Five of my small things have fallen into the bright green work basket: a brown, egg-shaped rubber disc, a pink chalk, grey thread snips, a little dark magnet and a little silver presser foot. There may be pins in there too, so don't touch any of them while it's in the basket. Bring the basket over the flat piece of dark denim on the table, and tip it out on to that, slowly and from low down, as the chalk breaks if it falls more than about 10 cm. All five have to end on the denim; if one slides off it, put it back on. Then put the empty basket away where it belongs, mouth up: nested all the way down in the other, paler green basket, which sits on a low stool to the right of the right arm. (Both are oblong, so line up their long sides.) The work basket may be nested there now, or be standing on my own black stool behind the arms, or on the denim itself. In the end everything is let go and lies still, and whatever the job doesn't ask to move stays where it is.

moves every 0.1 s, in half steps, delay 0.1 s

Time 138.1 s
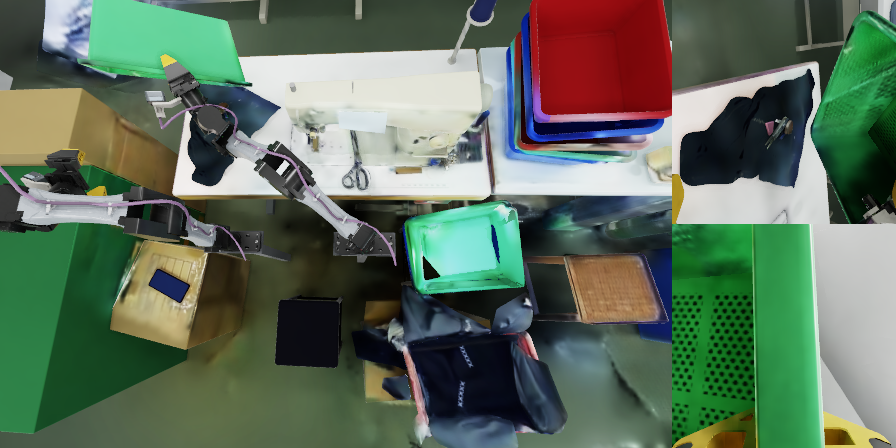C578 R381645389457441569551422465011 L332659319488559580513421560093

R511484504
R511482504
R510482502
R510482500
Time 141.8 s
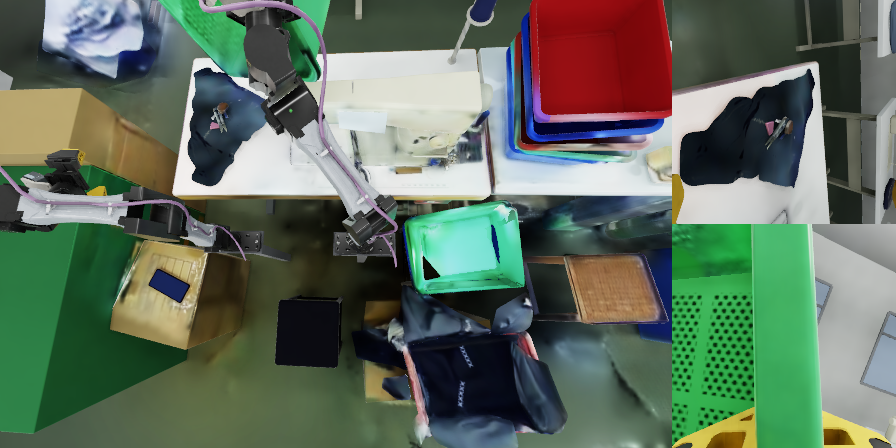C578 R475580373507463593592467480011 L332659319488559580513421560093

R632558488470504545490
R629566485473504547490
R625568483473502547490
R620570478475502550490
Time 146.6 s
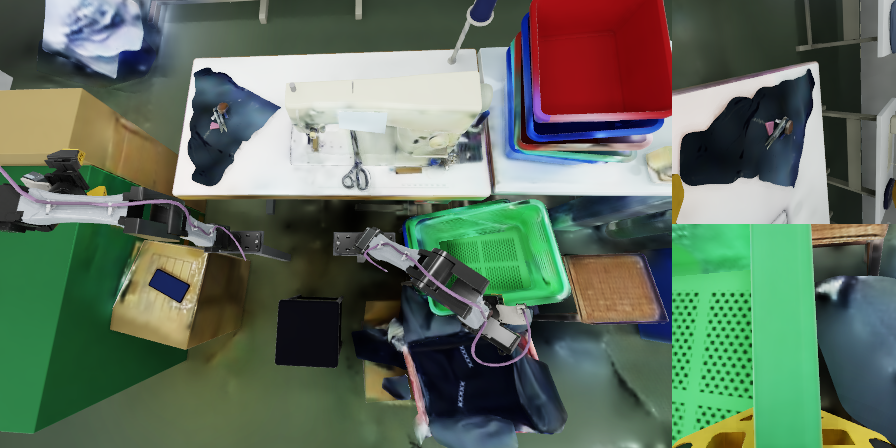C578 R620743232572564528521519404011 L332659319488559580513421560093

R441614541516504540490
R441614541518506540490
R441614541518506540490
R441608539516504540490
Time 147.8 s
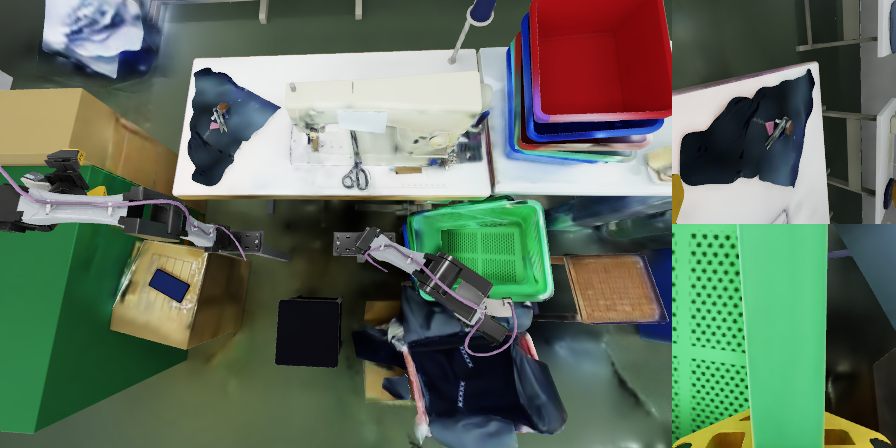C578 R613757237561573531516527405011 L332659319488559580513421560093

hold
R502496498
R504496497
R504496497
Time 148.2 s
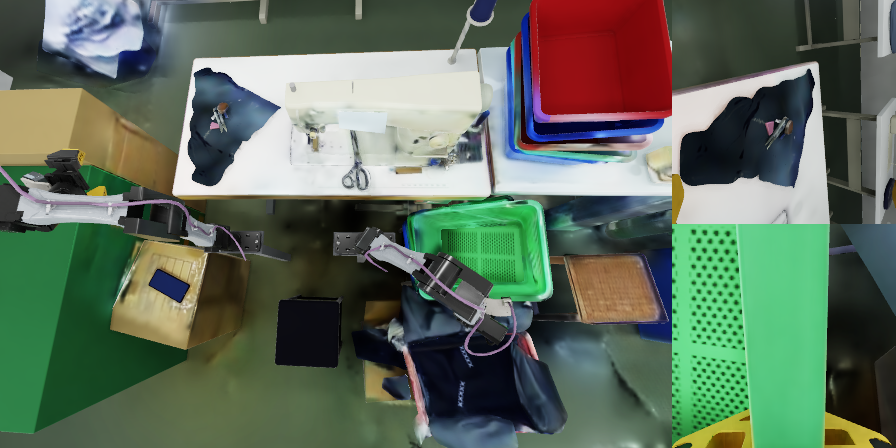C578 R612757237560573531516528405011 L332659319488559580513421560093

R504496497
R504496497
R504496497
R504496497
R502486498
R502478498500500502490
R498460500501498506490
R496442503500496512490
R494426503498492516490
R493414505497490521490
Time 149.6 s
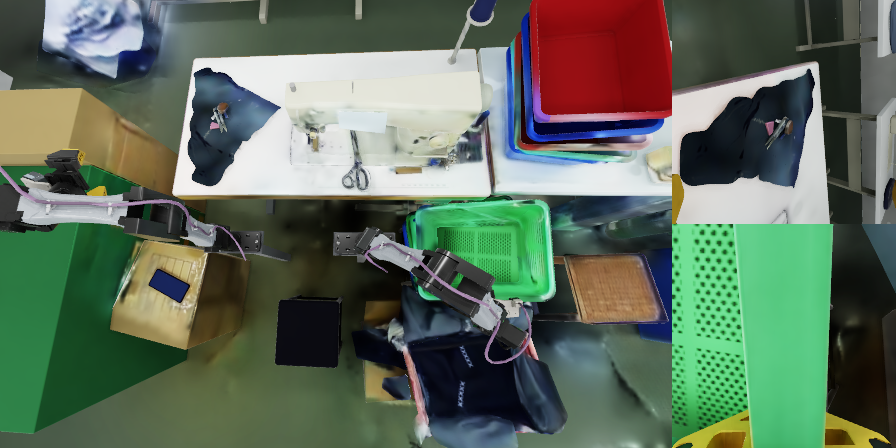C578 R609750237539586533510532406011 L332659319488559580513421560093

R483428521502480514490
R487436520503482508490
R491446520506486499490
R497450521509488493490
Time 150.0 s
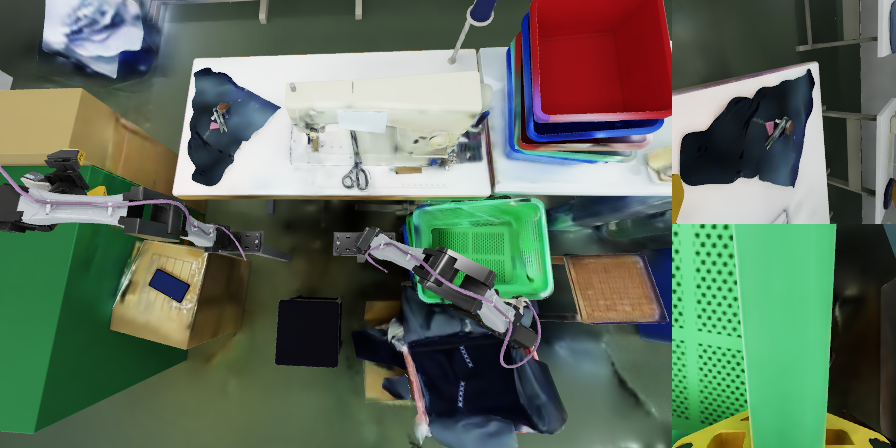C578 R605748237525592531510529405011 L332659319488559580513421560093

R513444520514490484490
R521442521515492480490
R525440520515492478490
R528440522515494478490
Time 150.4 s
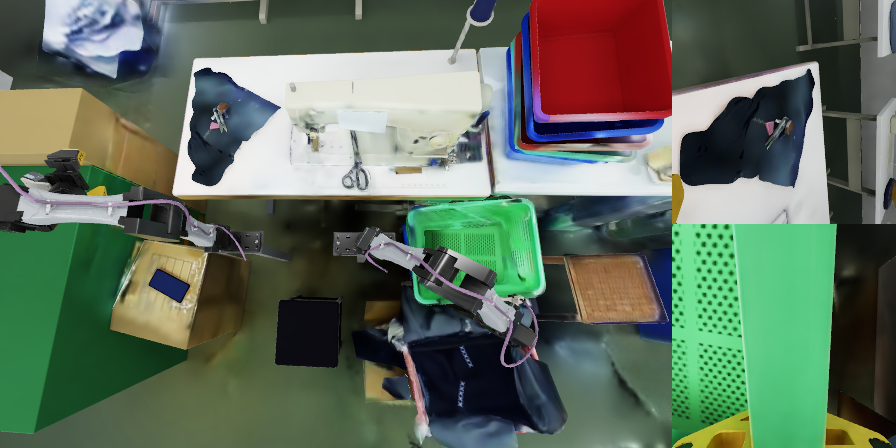C578 R603748237521593530510529405011 L332659319488559580513421560093

R527442520515494478490
R529444520515496478490
R527450520515498480490
R523462519515498482490
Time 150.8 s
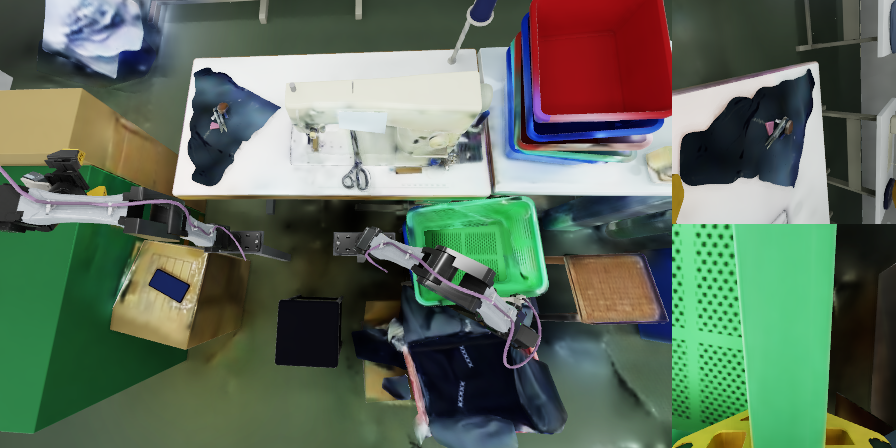C578 R605744238525592531514528405011 L332659319488559580513421560093

R515480518514500488490
R509494517513500494490
R504500514510500497490
R503502508506500499490
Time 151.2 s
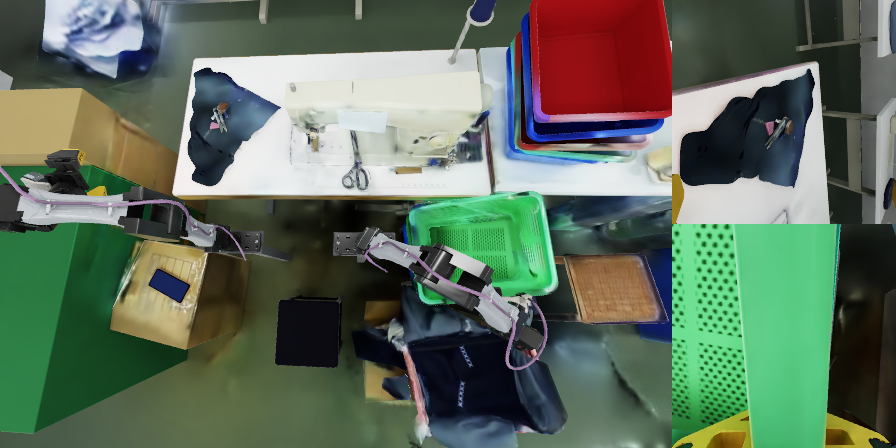C578 R607740240529589536517532407011 L332659319488559580513421560093

R500504502
R500506500
R500506500
R500506500
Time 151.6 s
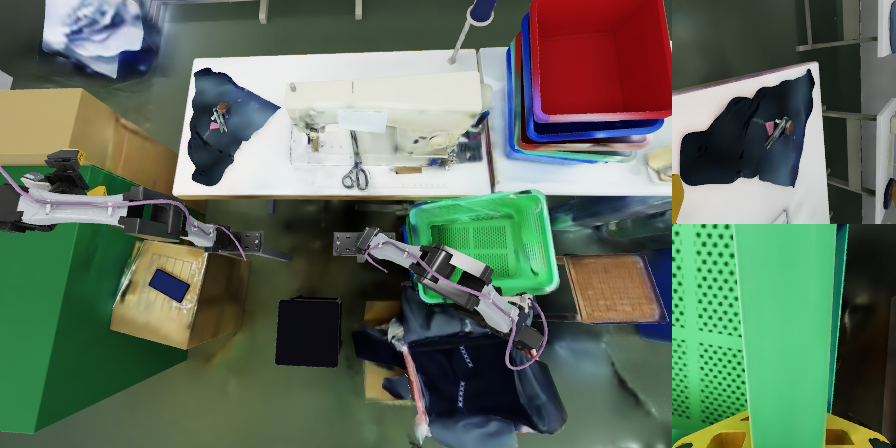C578 R607740240530588537517533407011 L332659319488559580513421560093

R500506498
R498506498
R498508498
R498508500
R498508500
R493512507503502504490
R488516514505502507490
R479528523508502513490
R470540531513504516490
R471558533513504518490
R471572535513502516490
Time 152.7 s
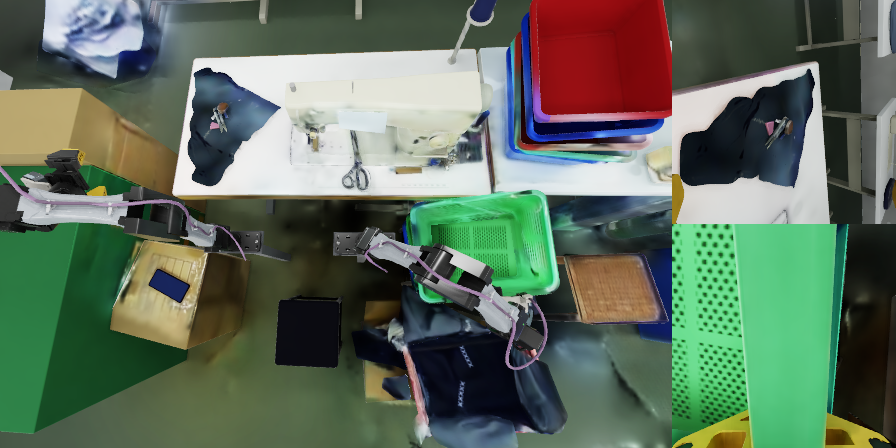C578 R606741241528588538515535408011 L332659319488559580513421560093

R480580527510502515490
R489578520505500509490
R499574508
R501574504
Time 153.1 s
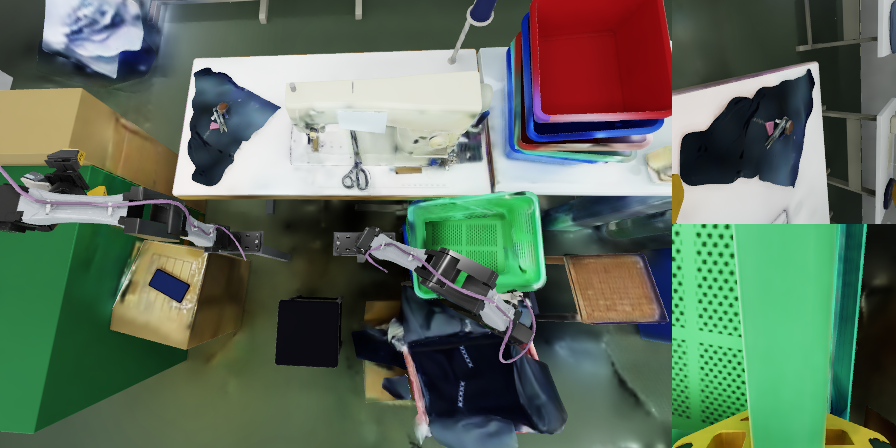C578 R604751243523588541513539409011 L332659319488559580513421560093

R500574500
R499572496
R501566492498500500490
R504560487
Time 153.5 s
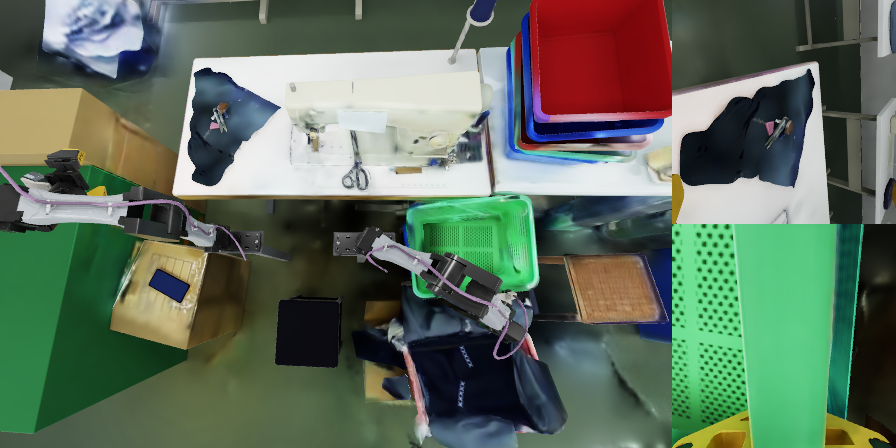C578 R604761243522588542513540409011 L332659319488559580513421560093

R509552482491500497490
R513548482489498496490
R511546482487498496490
R509546480486498498490
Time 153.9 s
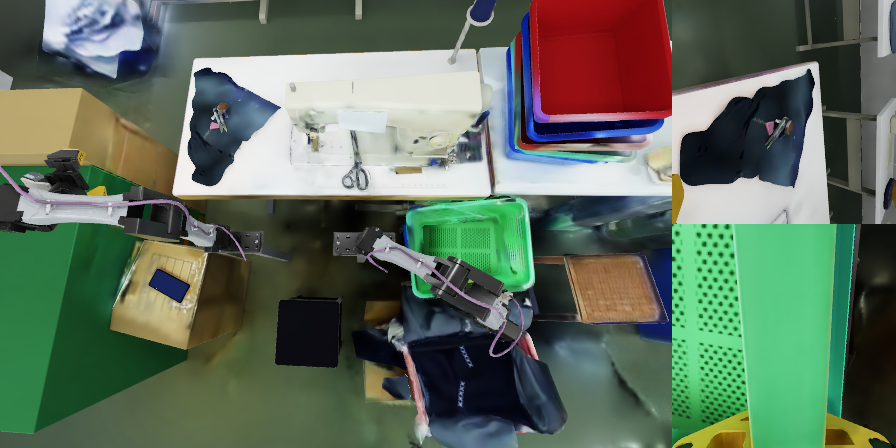C578 R606766242523588541513539409011 L332659319488559580513421560093

R508546483486498500490
R506546483486498500490
R504544485486498500490
R504544487486498500490
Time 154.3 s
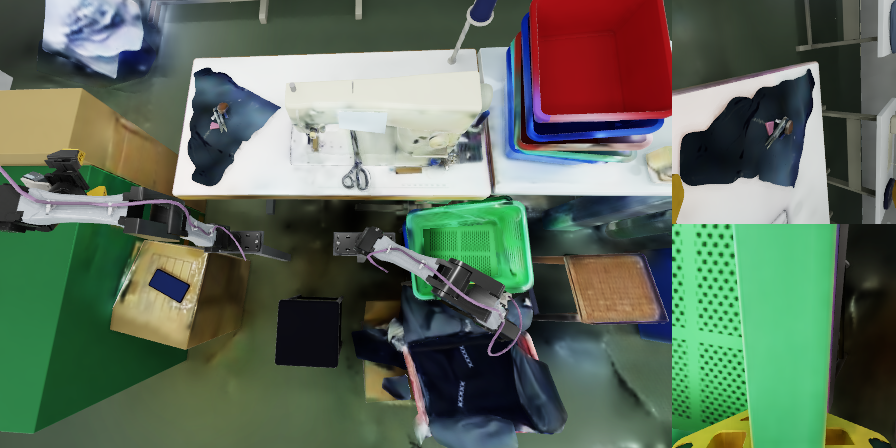C578 R607770240524589538514536408011 L332659319488559580513421560093

R505544491486498502490
R505544493484498502490
R506544497486498502490
R506542497486498500490
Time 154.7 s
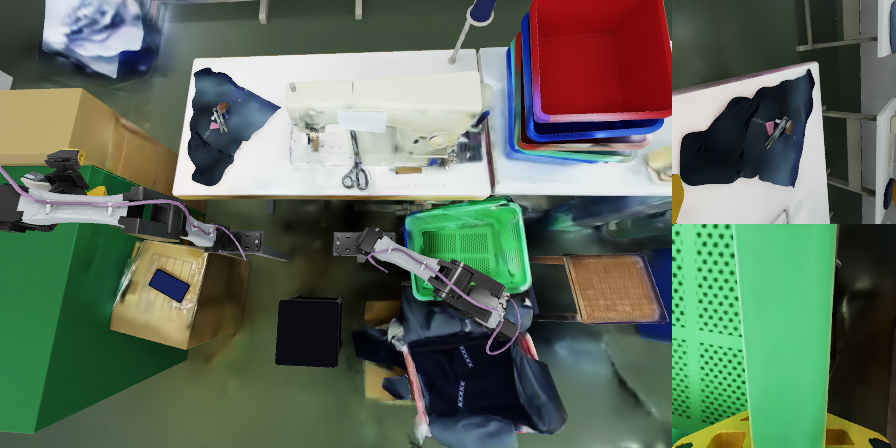C578 R607774240524590536514533407011 L332659319488559580513421560093

R508544499486500500490
R510544500486500500490
R510538500486500500490
R508532499488500500490
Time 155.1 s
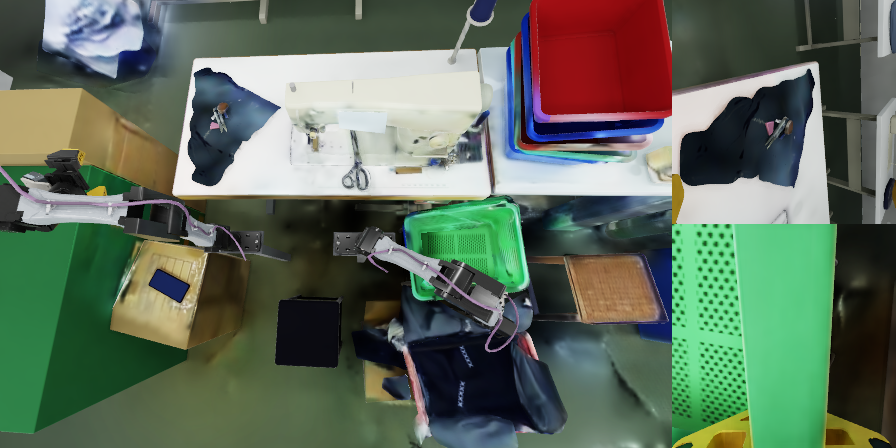C578 R608777240523591534515531406011 L332659319488559580513421560093

R508524499490502500490
R508524499490502500490
R508524499490502500490
R508524499490502500490
R504522499492502499490
R506522499492502499490
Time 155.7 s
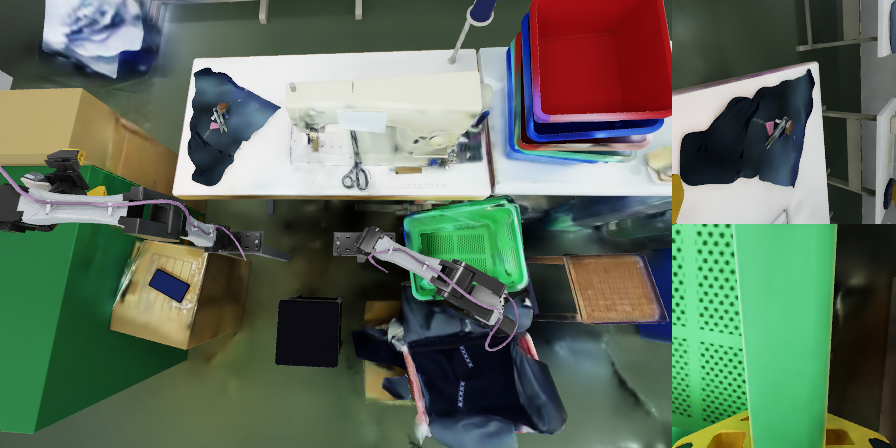C578 R607777240522592533515530406011 L332659319488559580513421560093

R506522499492502499490
R506522499492502499490
R506520499492502499490
R506520499492502499490
R506520499492502499490
R506520499492502499490
R506520499492502499490
R506520499492502499490
R503518495492502499490
R501518492491502497490
R498516488491502497490
R496512484490502498490
R493510479490502498490
R490508475490502498490
R490506471490502500490
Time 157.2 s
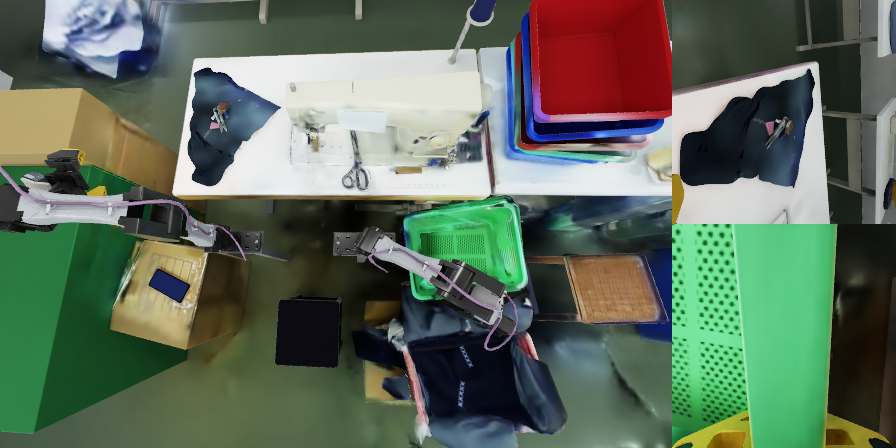C578 R607778240523592533515530406011 L332659319488559580513421560093

R487504470488502500490
R489502469488502500490
R489502469488502500490
R489502469488502500490
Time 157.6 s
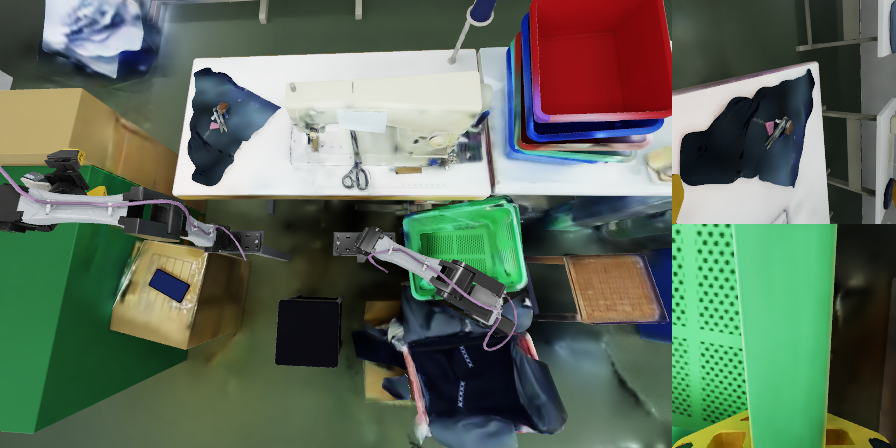C578 R607778240523591533515530406011 L332659319488559580513421560093

R490502471488502500490
R490502471488502500490
R492502475490500500490
R492502475490500501490
R492502477490500501490
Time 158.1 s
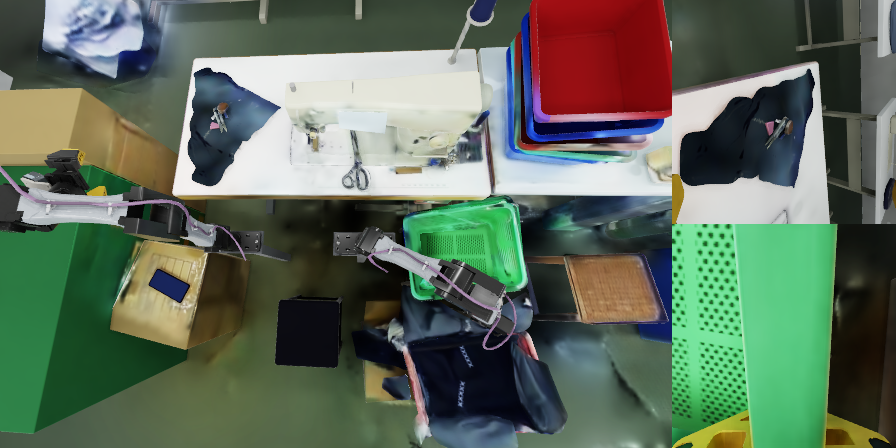C578 R607778240524591532515530406011 L332659319488559580513421560093

R493500479492500501490
R494500487494498501490
R495500491
R495500493
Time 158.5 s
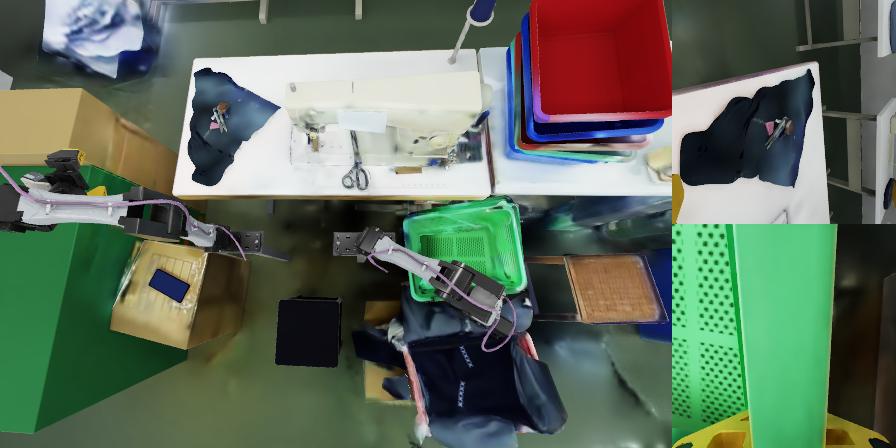C578 R607778238524592530514528405011 L332659319488559580513421560093

R495500493
R495500493
R495500495
R495500497
hold
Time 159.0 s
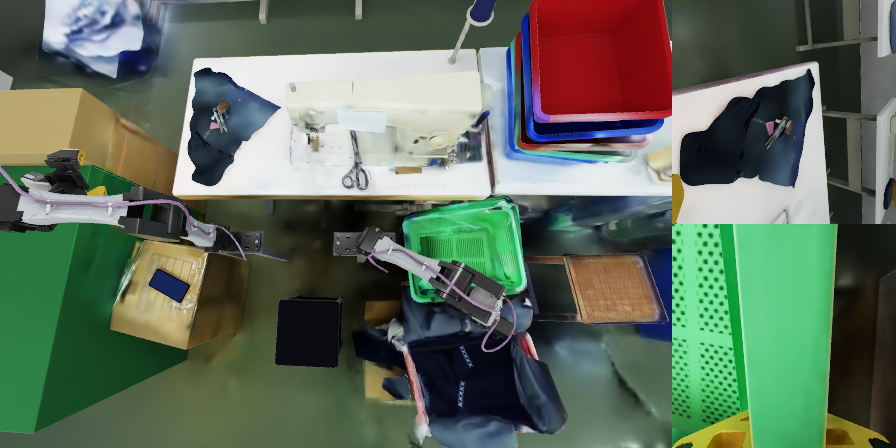C578 R606778237524592529515526405011 L332659319488559580513421560093

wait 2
R499500508
R502500514
R503500520502498502490
R504500526
R504500526
R501500522
R503500522
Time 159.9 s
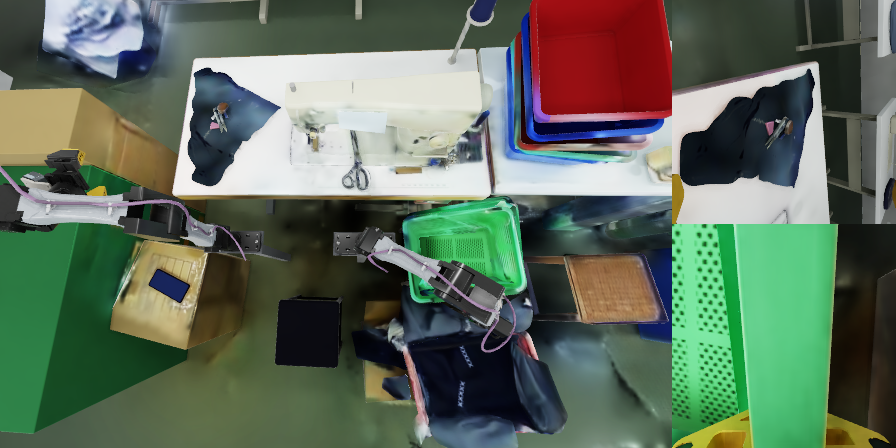C578 R606778237525592529515526405011 L332659319488559580513421560093

R503500522
R503500522
R503500522
R503498520
R503500520
R505500518
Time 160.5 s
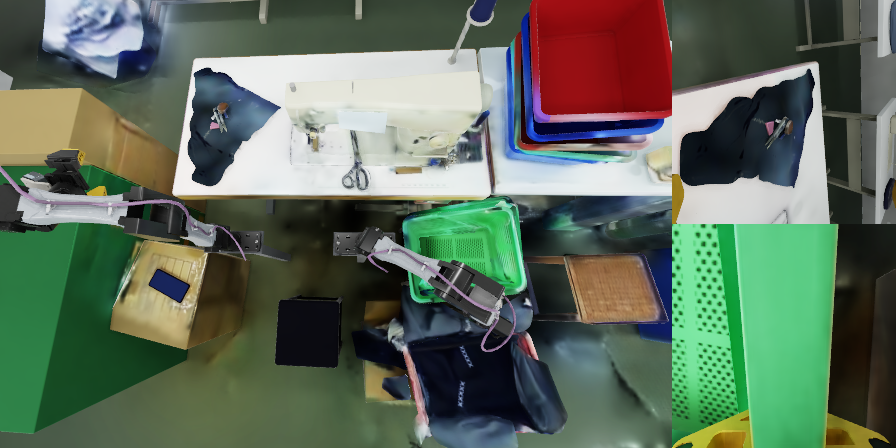C578 R607778237525593528515525404011 L332659319488559580513421560093

R502500516
R502500512
R499502508
R497502507
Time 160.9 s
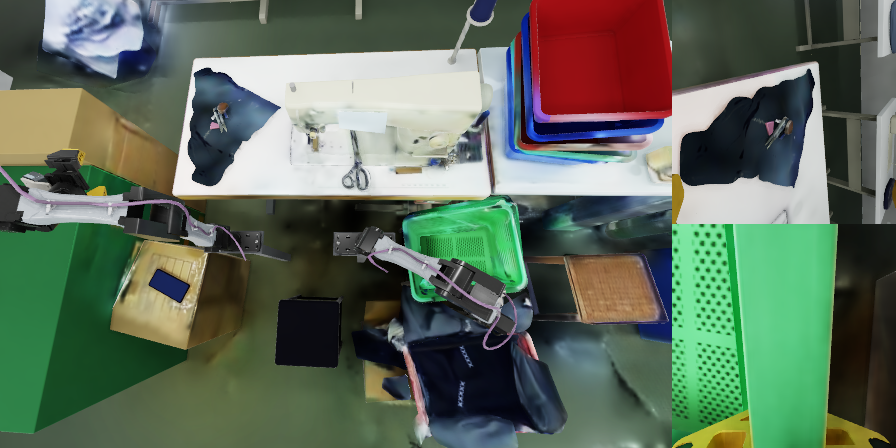C578 R607778238524593528516524404011 L332659319488559580513421560093

R497502507
R497502505
R497502505
R497502505
R497502505
R497502505
R497502505
R497502505
R499502504
R497502505504502501540
R499502504504502501540
R498502502502500500530
R499502494
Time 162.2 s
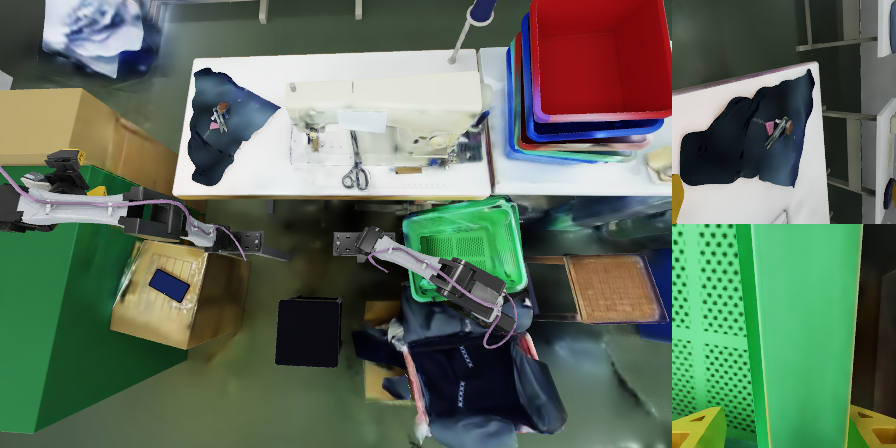C578 R607778240523593529514527405050 L332659319488559580513421560093

R499502490
R500502490
R501502492
R501502494
R501494492
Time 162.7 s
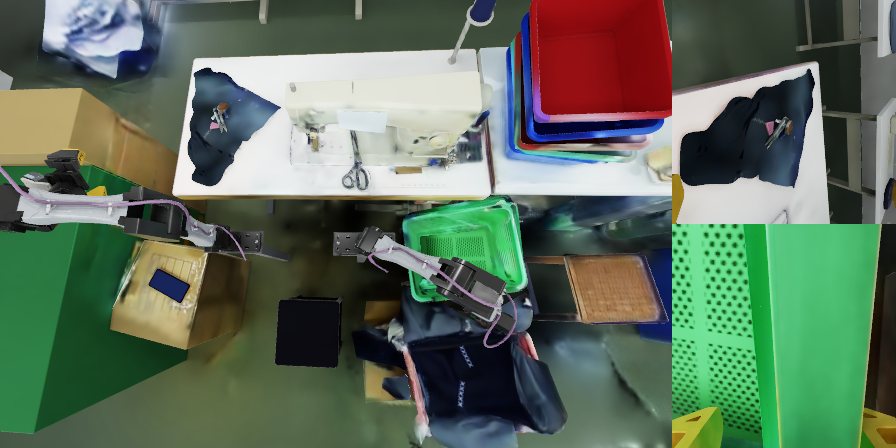C578 R607778241523593530514527405051 L332659319488559580513421560093

R499486490
R496464486
R494444485
R493408479
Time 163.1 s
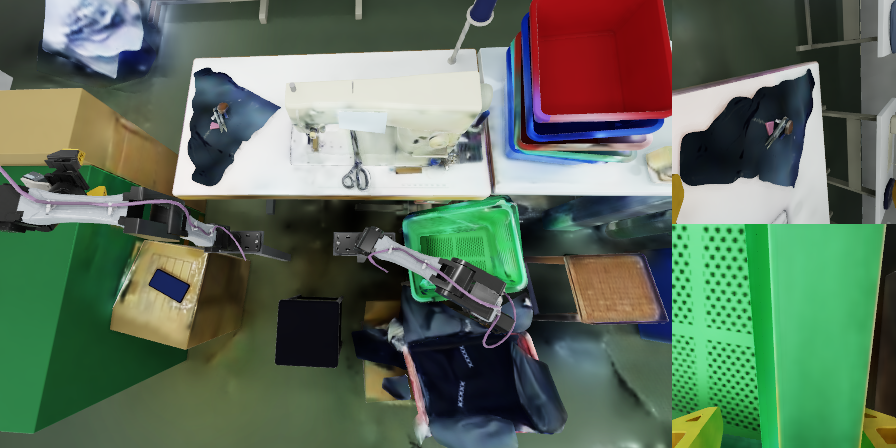C578 R605778240522593530514528405051 L332659319488559580513421560093

R498374472
R503350467495500493500
R501346467497500492500
R496366474
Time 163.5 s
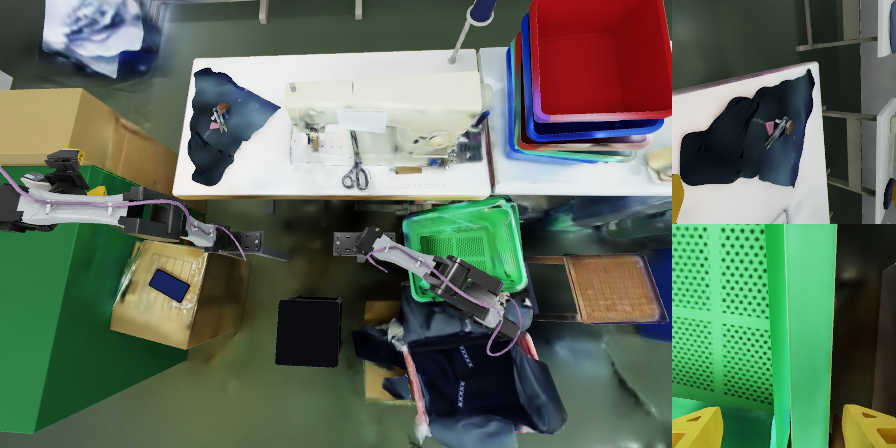C578 R604763237522593530514528405051 L332659319488559580513421560093

R497382478
R500404484
R502418486
R508432487495498495500
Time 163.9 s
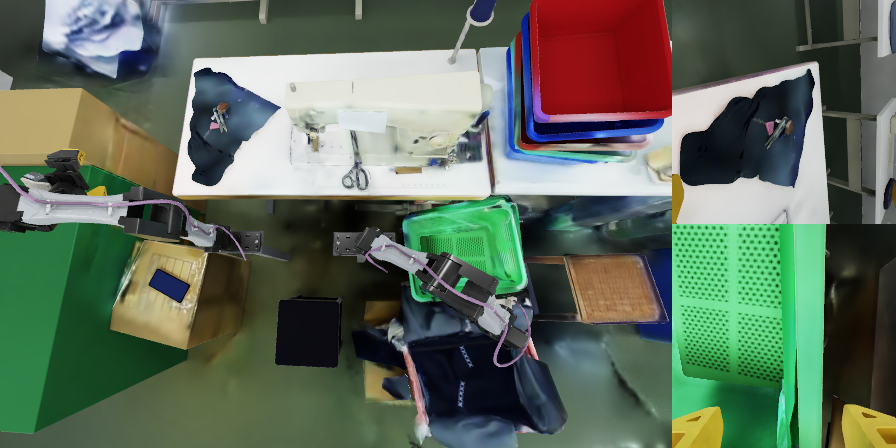C578 R602754236521592532514529405051 L332659319488559580513421560093

R512440486495498493500
R516444483493500491500
R516446483493500491500
R518448483492500489500
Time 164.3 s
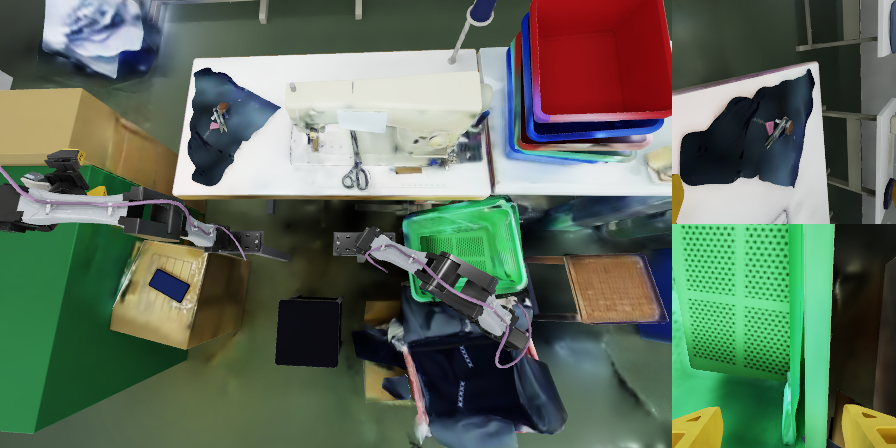C578 R601753236519592533514531406051 L332659319488559580513421560093

R517446481492500489500
R518452483492500489500
R512468486495500493500
R503490495
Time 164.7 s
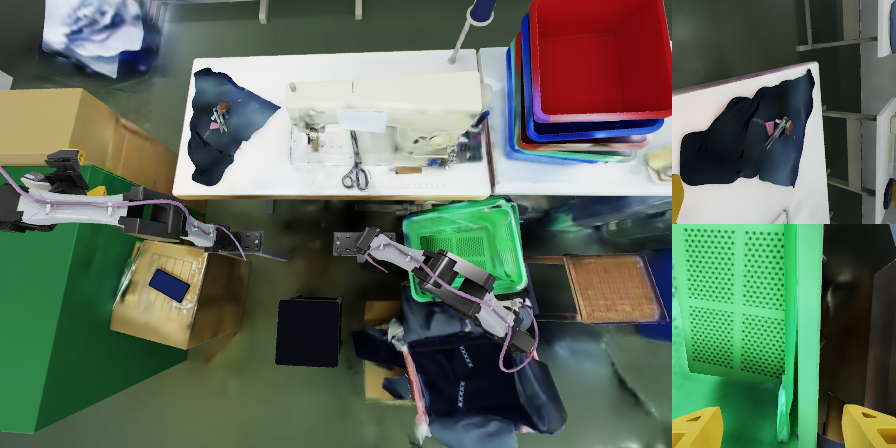C578 R604746234525592529515526405051 L332659319488559580513421560093

R496506503
R496510503
R496510503
R498508502
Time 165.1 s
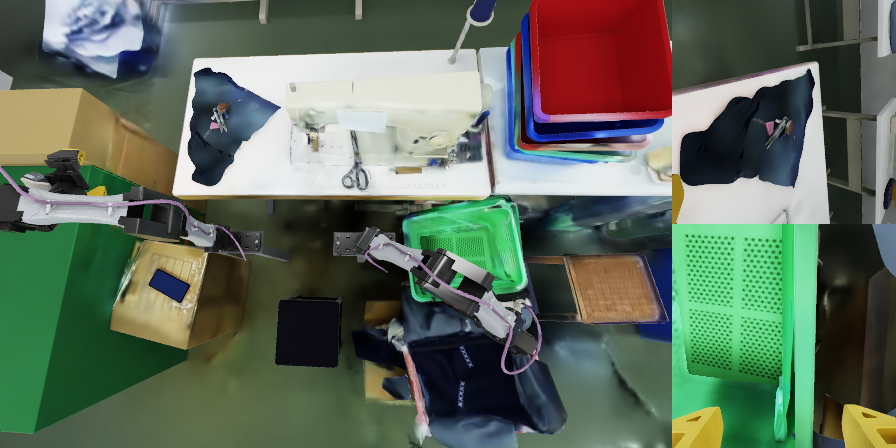C578 R603745234524592529516526405051 L332659319488559580513421560093

R498508502
R498508502
R498508502
R498508502
R498508502
R498508502
R498508502
R498508502
R498508502
R498508502
R498506502
R500504500
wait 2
